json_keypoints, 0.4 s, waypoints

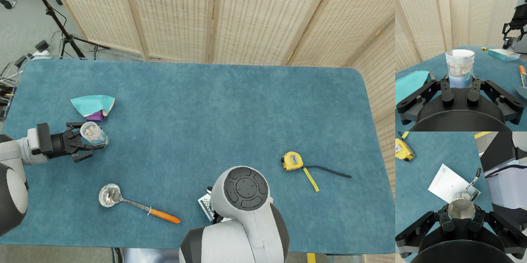R 334 -88 140, 1 -1 -100, -95 32 -1, 64. L 529 324 66, 38 -89 -26, -92 -40 -1, 51. Camera 273 -3 856, 35 0 -94, 6 -100 3
{"right": {"points": [332.9, -86.6, 260.3, 373.9, -101.1, 140.9, 294.8, -74.0, 139.7]}, "left": {"points": [483.3, 430.7, 97.3, 496.6, 310.2, 66.1, 562.1, 338.5, 66.5]}}

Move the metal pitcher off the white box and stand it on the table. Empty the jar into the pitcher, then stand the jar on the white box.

{"right": {"points": [372.1, -55.0, 260.3, 394.3, -58.7, 140.4, 350.8, -51.9, 140.2]}, "left": {"points": [475.2, 415.4, 123.2, 505.8, 302.7, 91.3, 534.6, 314.9, 91.3]}}
